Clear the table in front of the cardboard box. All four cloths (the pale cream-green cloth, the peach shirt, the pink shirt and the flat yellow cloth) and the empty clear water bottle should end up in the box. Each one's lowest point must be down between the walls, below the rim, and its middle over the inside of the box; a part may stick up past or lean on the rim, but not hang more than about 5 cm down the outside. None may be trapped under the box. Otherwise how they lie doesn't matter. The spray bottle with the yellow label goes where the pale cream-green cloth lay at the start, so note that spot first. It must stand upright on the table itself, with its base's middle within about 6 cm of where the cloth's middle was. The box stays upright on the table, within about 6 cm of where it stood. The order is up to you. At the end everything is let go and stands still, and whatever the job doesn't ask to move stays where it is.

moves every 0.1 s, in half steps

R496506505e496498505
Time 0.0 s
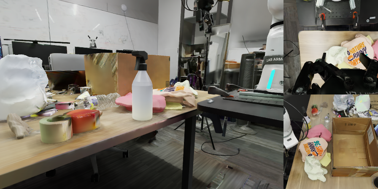C510 R585462483509599487425498434082e657367406

R485524518502500501500e482492519
R469550537506498502500e463486542
R453582557507498503500e439480567
R442614570507496503500e416478592
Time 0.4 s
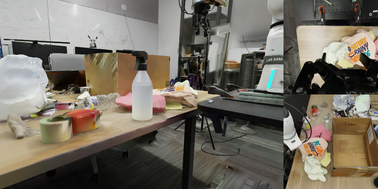C510 R579469489506599490425498434082e652365411

R437638577507494503500e398482613
R435658576508492501500e386490628
R439666571508490501500e380502632
R445668561510490502500e381516630
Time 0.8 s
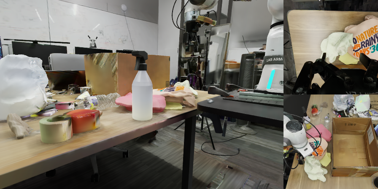C510 R570491499503600495426499433082e638364427

R454658549507490503500e390526621
R463640537507490503500e405532605
R471612527506490502500e423532585
R480576520504492501500e446526559
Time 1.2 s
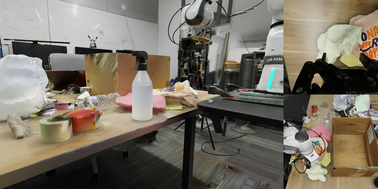C510 R565512503500600499428499431082e624367441

R485540516502494501500e470516534
R491514514503494499500
R494500511
R497494507
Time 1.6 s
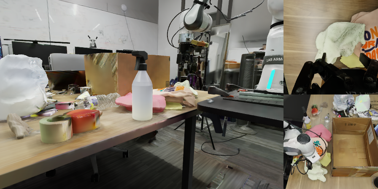C510 R563516505500600499429499430082e621369445

R500496506
R500496504
R501498503
hold
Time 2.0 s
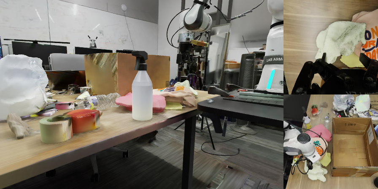C510 R563515505500600500430500429082e621369445

hold
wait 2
R506522500
R511544500
R510574502
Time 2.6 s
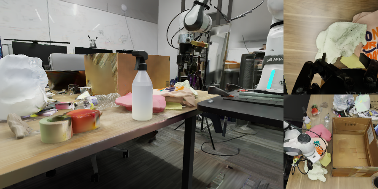C510 R564518505501600500430500428082e620370446

R510596502
R509600504
R507604503
R504604506
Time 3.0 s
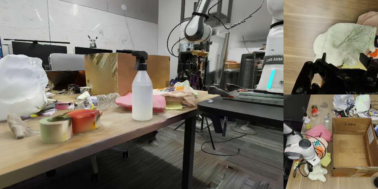C510 R565531504501600499431500427082e613375454

R501592509
R498584512
R498578512
R498568512
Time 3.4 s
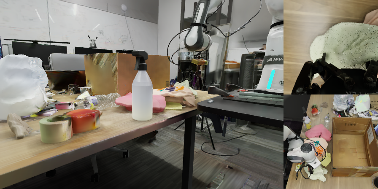C510 R565543504500600499431500427082e607382462

R498564510
R499544508502506501460
R499528508502506501460
R502514507502504501460
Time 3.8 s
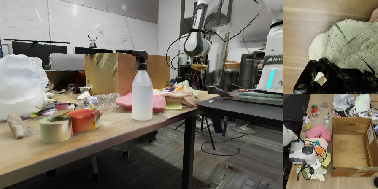C510 R565549504500600499431499427066e603387465

R502506505502504501460
R502500505502504501460
R502500505502504501460
R503498503502504501460
